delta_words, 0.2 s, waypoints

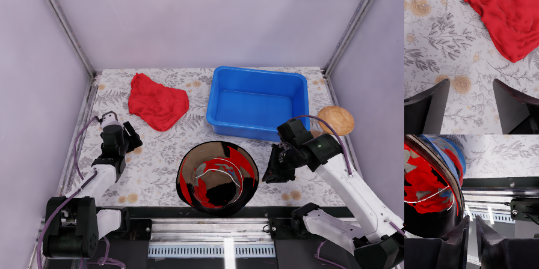R 193 790 312, -31 93 20, 92 35 -20, 10. L -292 875 508, -10 53 84, 92 -28 28, 60. Camera 976, -1 86 51, 100 2 0

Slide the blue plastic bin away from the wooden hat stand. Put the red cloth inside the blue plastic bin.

R right 11 up 14 away 22 tipaway 7 ccw 18 tipright 2 L right 2 up 9 away 27 tipnear 5 ccw 2 tipright 6
